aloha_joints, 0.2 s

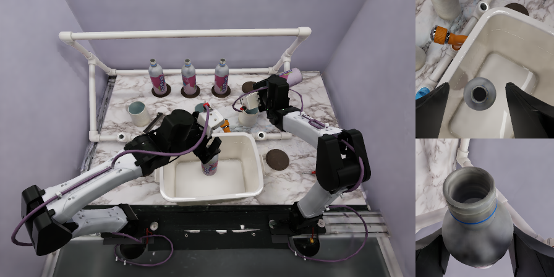R joints 13 98 62 11 13 -105, 507 -255 192, 91 -1 -42, 39 35 85, 64. L joints -51 70 60 -18 6 2, 228 4 237, 47 -74 -47, -84 -54 0, 74. Camera -112 25 855, 49 -1 -87, -2 -100 0
[-0.898, 1.222, 1.044, -0.316, 0.107, 0.043, 0.80, 0.227, 1.712, 1.084, 0.198, 0.224, -1.835, 0.69]

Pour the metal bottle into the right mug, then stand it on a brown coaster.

[-0.898, 1.222, 1.044, -0.316, 0.107, 0.043, 0.80, 0.219, 1.725, 1.069, 0.201, 0.217, -1.859, 0.62]
